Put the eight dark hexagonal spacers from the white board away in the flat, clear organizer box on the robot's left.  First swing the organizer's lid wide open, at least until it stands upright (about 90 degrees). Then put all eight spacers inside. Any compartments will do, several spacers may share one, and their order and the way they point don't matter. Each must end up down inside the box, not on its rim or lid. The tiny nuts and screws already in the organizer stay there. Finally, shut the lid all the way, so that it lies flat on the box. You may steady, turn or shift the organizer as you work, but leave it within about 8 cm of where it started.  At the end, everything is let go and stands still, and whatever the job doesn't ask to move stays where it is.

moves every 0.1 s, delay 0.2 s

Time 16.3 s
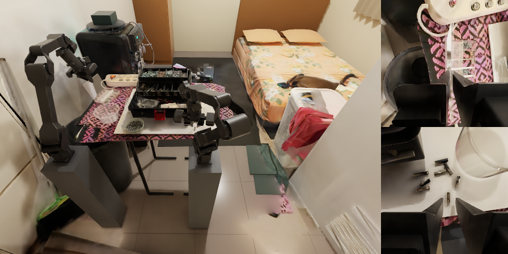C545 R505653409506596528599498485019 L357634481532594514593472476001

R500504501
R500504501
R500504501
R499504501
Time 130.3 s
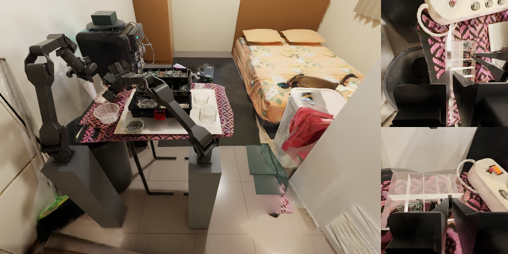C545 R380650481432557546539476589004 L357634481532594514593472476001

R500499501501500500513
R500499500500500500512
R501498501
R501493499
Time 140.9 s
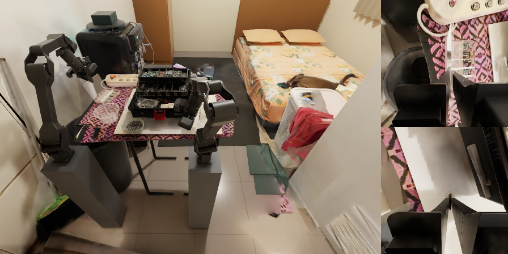C545 R496651413475596514531494595004 L357634481532594514593472476001

R500488498
R500484498
R500489499
R499489499
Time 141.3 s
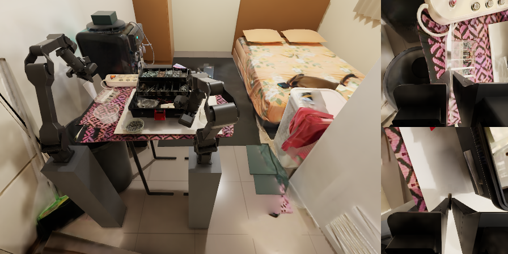C545 R496646412475596514530494595004 L357634481532594514593472476001

R498487499
R497484499
R498490499
R497491499
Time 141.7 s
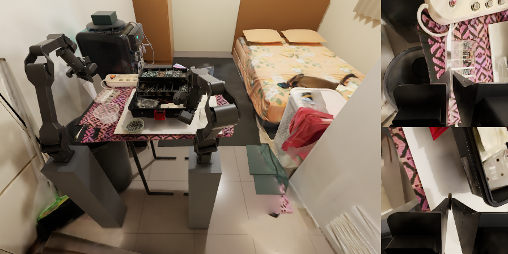C545 R495641412475596514530494595004 L357634481532594514593472476001

R494489500
R493486500
R496491500
R494493500
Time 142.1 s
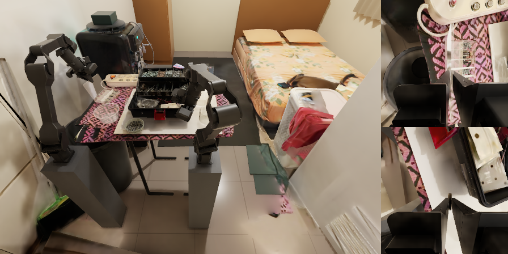C545 R493637412475596514530494595004 L357634481532594514593472476001

R491492501
R488489501
R491492501
R496497500
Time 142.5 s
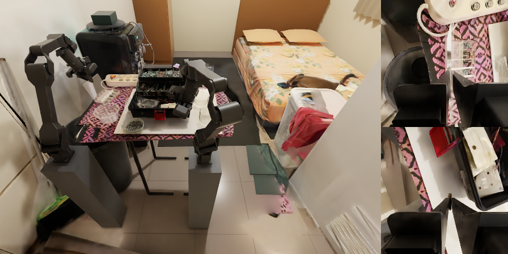C545 R490634412475596514530493595004 L357634481532594514593472476001

hold
hold
hold
hold
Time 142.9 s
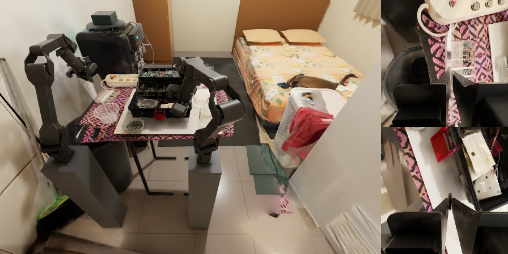C545 R489632412475596515530493595004 L357634481532594514593472476001

hold
R499499503
R495496511502501500496
R489491522504502500496
R482487533506503500496
R474485543507504501496
R466484551508505502496
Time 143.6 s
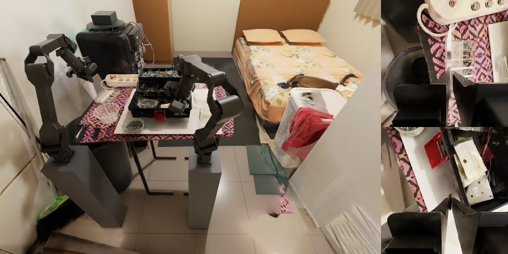C545 R486631418476595518532490594004 L357634481532594514593472476001

R456484557510506503496
R448486560511507504496
R439489561511507505496
R431492560511508507496
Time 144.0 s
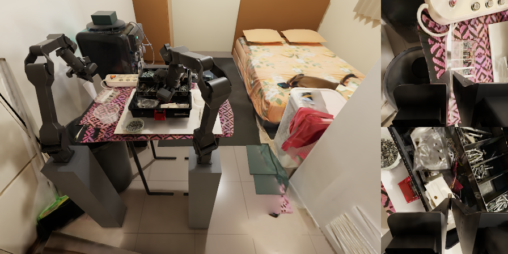C545 R470625438475592531539480590004 L357634481532594514593472476001

R424496557511508509496
R419502550511508511496
R417507543510508512496
R416511534509508513496
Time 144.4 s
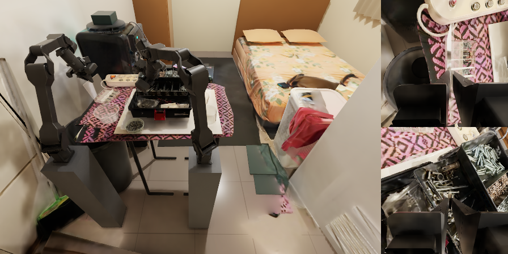C545 R442625462471583547550471581004 L357634481532594514593472476001

R418515525508507514496
R423517516507506514496
R430519508506505514496
R439519502505505514496
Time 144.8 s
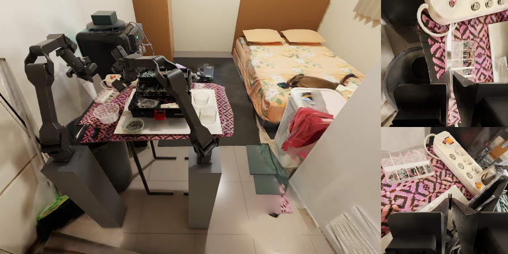C545 R408631474464571560563471572004 L357634481532594514593472476001

R448518499504504512496
R459515497503503510496
R472511497502503507496
R484507497501502504496
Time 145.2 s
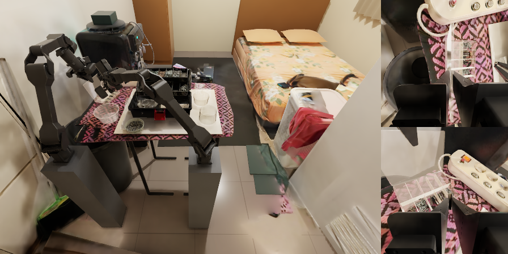C545 R385640474457560567572478566004 L357634481532594514593472476001

R494503499
hold
hold
hold
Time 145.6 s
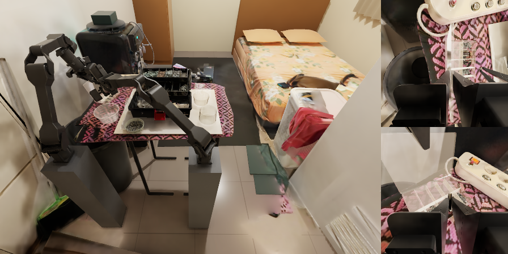C545 R379643473455557569574481564004 L357634481532594514593472476001

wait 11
R499504502
R497508503
R497511504
R498511504
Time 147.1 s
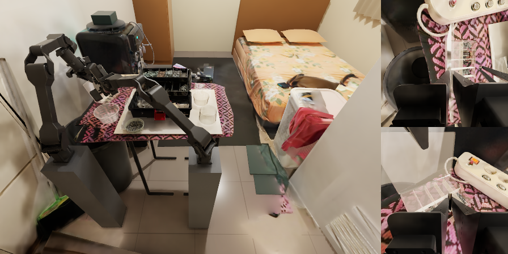C545 R379644473455557569575481564004 L357634481532594514593472476001

R499507503
R499507502
R498507502
R499507502
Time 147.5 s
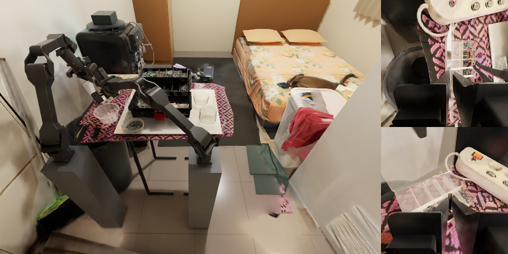C545 R378648475456557569575481564004 L357634481532594514593472476001

R499505501
R499502500
hold
hold
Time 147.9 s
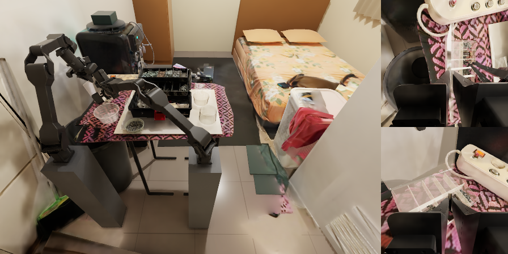C545 R378650475456557569575481564004 L357634481532594514593472476001

R500501499500500500514
R500501499500500500510
R500501500500500500509
hold
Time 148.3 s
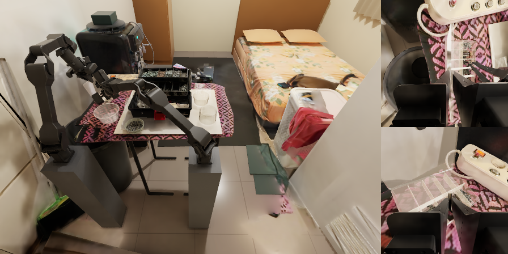C545 R378650475456557569575481564011 L357634481532594514593472476001

R501492499
R502488496
R502490496
R501490496
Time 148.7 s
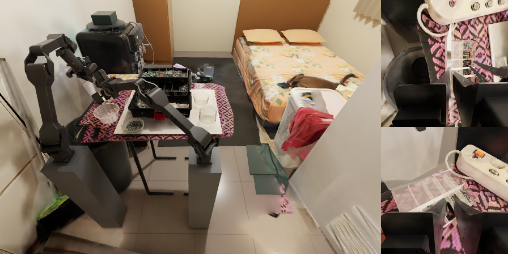C545 R378649475455557569575481564012 L357634481532594514593472476001

R502489495
R502490495
R501493497
hold
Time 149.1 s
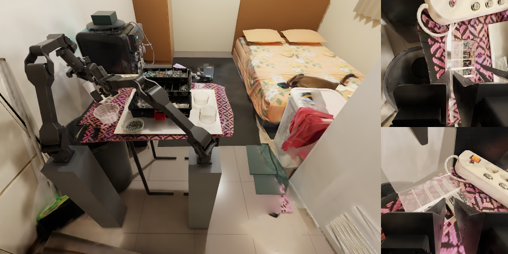C545 R379644474455556569574480564012 L357634481532594514593472476001

hold
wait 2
R502498499
R508492496498499499500
R516481493496498498500
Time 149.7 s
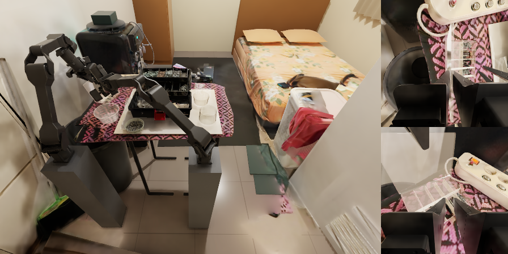C545 R379643473455557569574480564012 L357634481532594514593472476001

R525473488494497497500
R534468484493497496500
R542464478492497496500
R549464471490496496500
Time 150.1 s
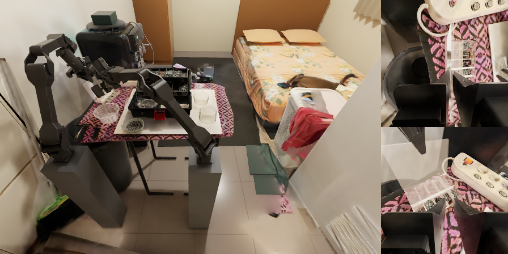C545 R386635470455562565572482567012 L357634481532594514593472476001

R554466465489496496500
R558470460489496495500
R560474457489496496500
R559479455489497497500
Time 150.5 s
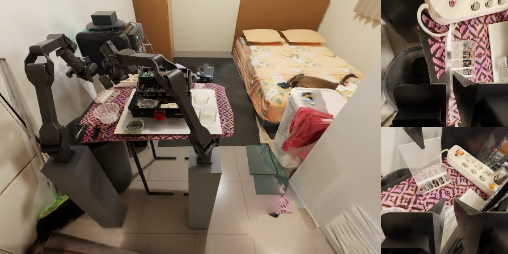C545 R407619458457573553569488572012 L357634481532594514593472476001

R555485455490497497500
R549490458491498497500
R540494464492498498500
R530497472494498499500
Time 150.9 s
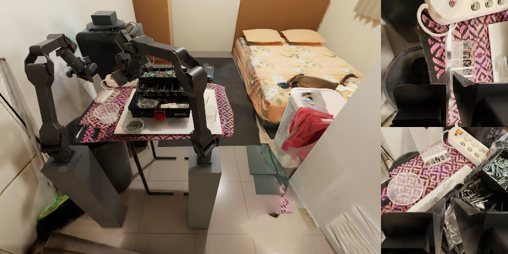C545 R430610441459581541566496575012 L357634481532594514593472476001

R518499483496499499500
R507500493
R502500498
hold
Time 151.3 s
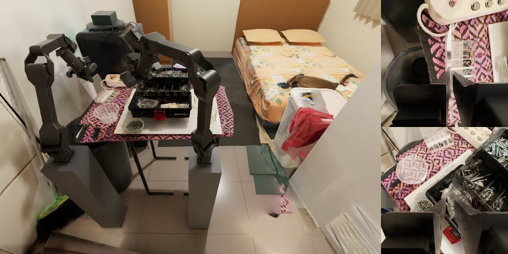C545 R441608432460585534565500576012 L357634481532594514593472476001

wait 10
L502500499501500502499
L504499499501500504499
L506499498501500505499
L506498497502500506499
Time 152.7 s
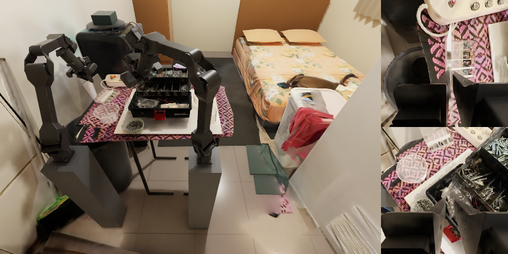C545 R441608431460585534565500576012 L357634481530594514593474476001

L505499497502500506499
L505500497501500505499
L504500497501500504499
L504500498501500504499
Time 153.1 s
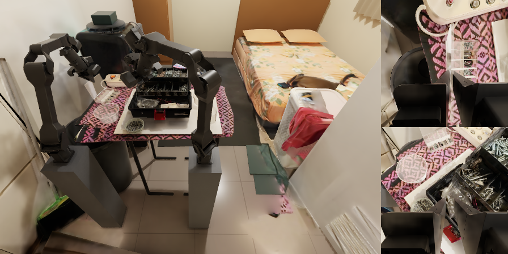C545 R441608431460585534565500576012 L359634480522596516595482475001

L504500498501500504499
L504499498501500504499
L504500498501500504499
L504500498501501504499
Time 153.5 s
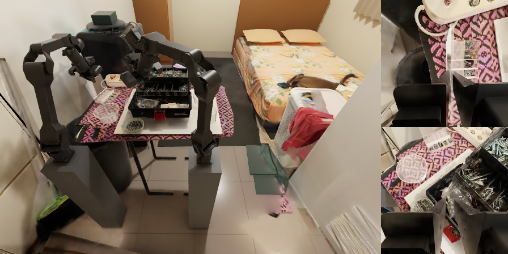C545 R441608431460585534565500576012 L361633479517597518596488474001

L504499498501501504499
L504500498501500504499
L503500498
L504500498501500503499
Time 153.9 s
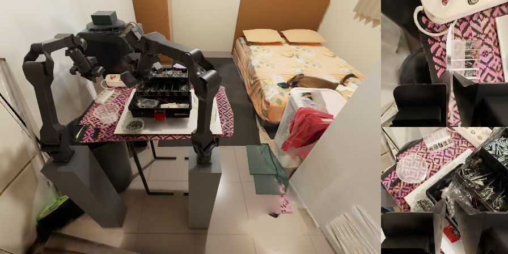C545 R441608431460585534565500576012 L363633479511598519596494473001

L504500498501500503499
L504500498501500503499
L501501498
L501501499
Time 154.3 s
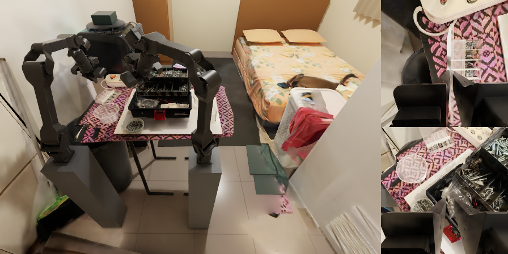C545 R441608431460585534565500576012 L364633478506598521596499473001

hold
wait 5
L499498501504501505515
L498497501508502511515
L502499500509501512513
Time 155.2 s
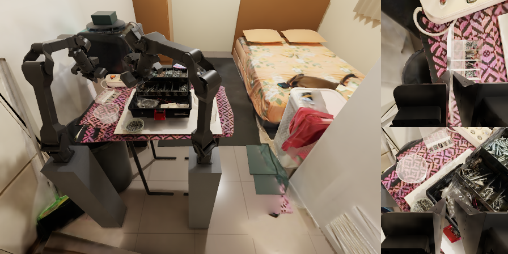C545 R441608431460585534565500576012 L364633478505597522596501473001

L506498499509501511500
L507498498508501510500
L508498499508501510500
L507498499507500509500
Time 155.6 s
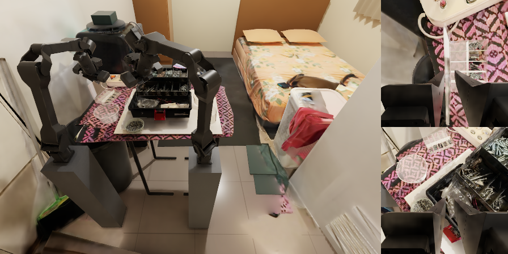C545 R441608431460585534565500576012 L366634477491594532594518472016

L508499499505500508500
L508500498503501505500
L508501498
L508501498
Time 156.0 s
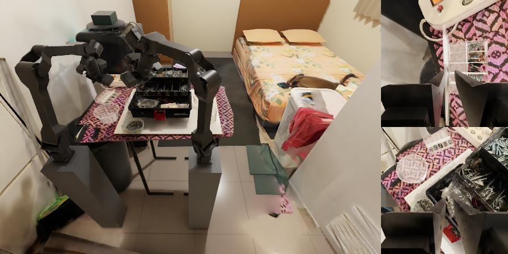C545 R441608431460585534565500576012 L369634476480590539591532472016

L508502498
L508502498
L508503498
L507502499501499500506
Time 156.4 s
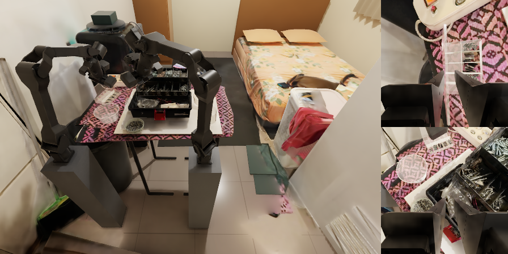C545 R441608431460585534565500576012 L373635475480590539590533472016

L506503499501500500506
L504503499500500499511
L502503500500500499507
L502503501501499499512
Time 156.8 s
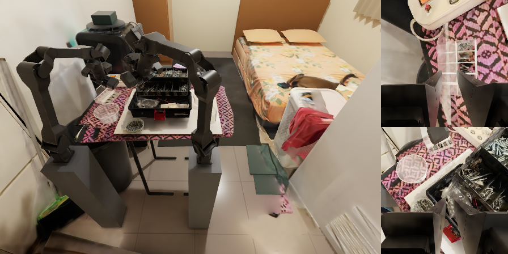C545 R441608431460585534565500576012 L375637474480590539590533473024

L502504500500500499507
L502504500500500499512
L502504500500500499507
L501506500500500499513
